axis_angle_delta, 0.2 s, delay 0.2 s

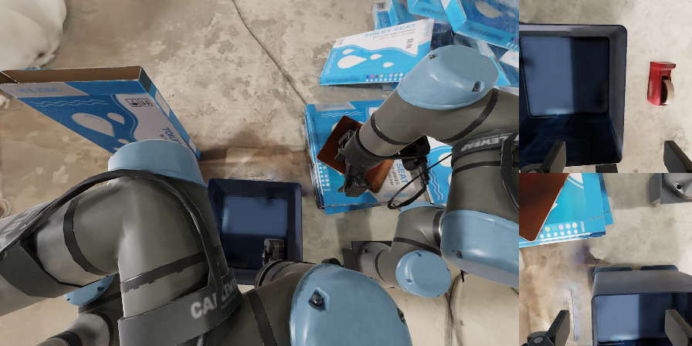R 252 -220 497, -7 0 -100, -99 7 7, 87. L 11 -17 520, -10 12 -99, -99 5 10, 88. Camera 95 -2 968, 33 -1 -94, -1 -100 0

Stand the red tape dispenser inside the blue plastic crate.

right position: 0.0 0.0 0.0; gripper: 8.8
left position: -2.3 -0.8 0.2; rotation: 0.83 -0.44 -0.34 0.9
